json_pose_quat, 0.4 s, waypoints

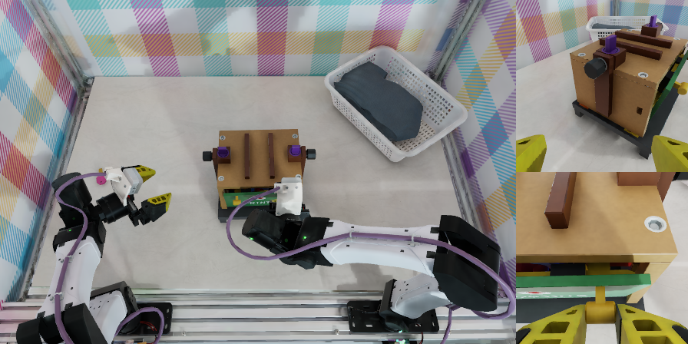R 232 -60 143, 82 2 -57, 3 -100 0, 18. L 259 225 191, 59 -79 -20, -80 -60 -1, 69. Camera -159 -6 967, 50 1 -87, -1 -100 -1
{"right": {"position": [0.232, -0.060, 0.143], "rotation": [0.006, -0.886, -0.014, -0.463], "gripper": 0.018}, "left": {"position": [0.259, 0.225, 0.191], "rotation": [0.281, 0.690, -0.351, 0.567], "gripper": 0.069}}

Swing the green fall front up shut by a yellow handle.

{"right": {"position": [0.248, -0.059, 0.150], "rotation": [0.005, -0.878, -0.005, -0.478], "gripper": 0.013}, "left": {"position": [0.259, 0.225, 0.190], "rotation": [0.282, 0.692, -0.347, 0.567]}}
